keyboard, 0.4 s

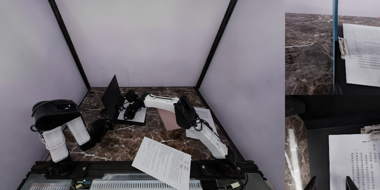R -126 627 487, -53 84 10, 20 1 98, 39. L -235 617 462, 10 31 94, 99 -9 -8, 1. Camera 675, 0 65 76, 100 1 0

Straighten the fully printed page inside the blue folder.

R> d3 f10 s1 q1 l1 x1 L> x1
